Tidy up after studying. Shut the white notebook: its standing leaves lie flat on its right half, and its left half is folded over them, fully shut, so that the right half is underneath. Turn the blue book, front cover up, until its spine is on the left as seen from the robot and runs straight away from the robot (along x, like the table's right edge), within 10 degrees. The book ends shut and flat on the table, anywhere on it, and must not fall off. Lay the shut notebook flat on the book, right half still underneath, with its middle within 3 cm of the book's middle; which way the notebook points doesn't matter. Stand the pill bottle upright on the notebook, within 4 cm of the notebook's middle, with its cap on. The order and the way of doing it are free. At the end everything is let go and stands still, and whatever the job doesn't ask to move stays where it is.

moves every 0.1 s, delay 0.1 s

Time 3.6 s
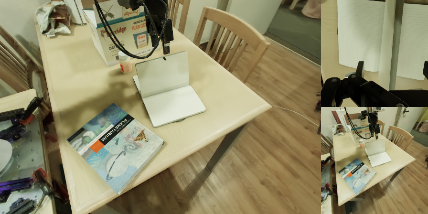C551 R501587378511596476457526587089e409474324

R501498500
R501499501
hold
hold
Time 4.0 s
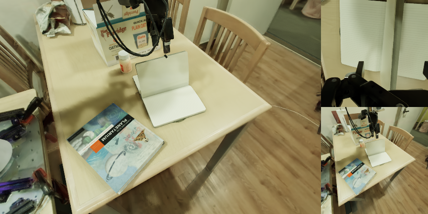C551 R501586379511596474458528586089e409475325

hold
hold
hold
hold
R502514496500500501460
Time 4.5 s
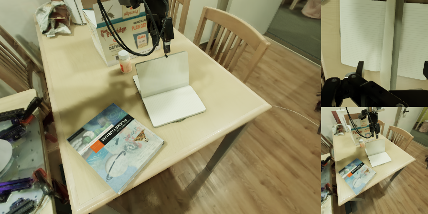C551 R501586379511596474458529586089e409475325

R504529492500500501460
R506537490500500501460
R508543490501500500460
R507544490502500499460
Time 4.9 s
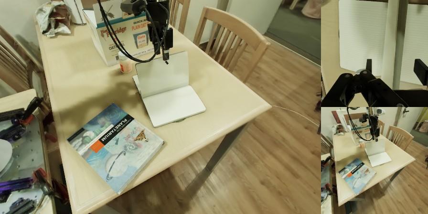C551 R502592377509596472458529586062e412477327

R505532492502500499460
R503520494502500499460
R502508497502500499463
R501502498502499498473
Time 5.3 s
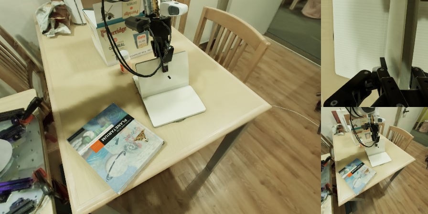C551 R503602375509595471458530586023e415480328

R501500499503499498482
R501500499503500499492
R502477493503500499495
R504454488503499499495
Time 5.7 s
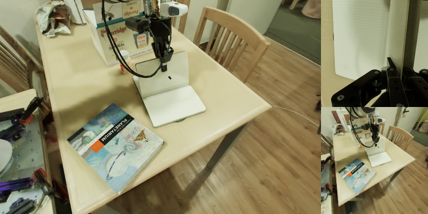C551 R503602375509595471458530586005e415480328

R506432484502499499495
R504416480
R501410480
R500410481502499502495
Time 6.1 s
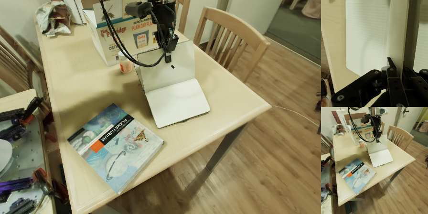C551 R507587371512595471460531586006e411475324

R495420481503501503495
R491429480503503503495
R482447475503507503495
R474460471503511503495
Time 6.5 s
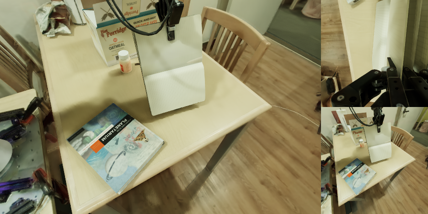C551 R507564364511595471462531587006e404469318

R468470468503514502495
R472481476503512502495
R468485474503513501495
R464487471503515501495
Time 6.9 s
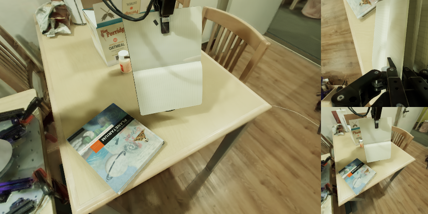C551 R502556356507595470473531591006e398466314

R460486466503517501495
R466487473503513501495
R465489472503513501495
R463492471503514501495
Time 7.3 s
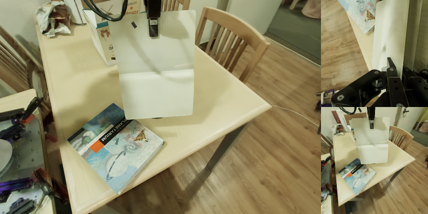C551 R495553348503595469486531594006e392463309

R459495466503517501495
R466495474503513501495
R465497473504513500495
R463498472504514500495
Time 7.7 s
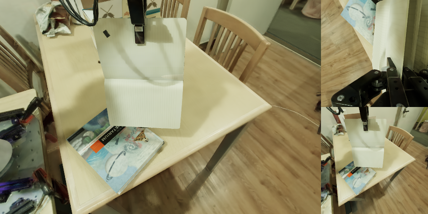C551 R487553339498595468500532595006e385461305

R459500467504517500495
R466499475504513500495
R465501474504513500495
R464502473504515500495
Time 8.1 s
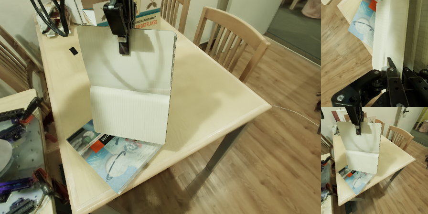C551 R480554330494595469513531594006e379459300

R461504470504516500495
R463508472504516500495
R466511476504514500495
R478520495504510499495
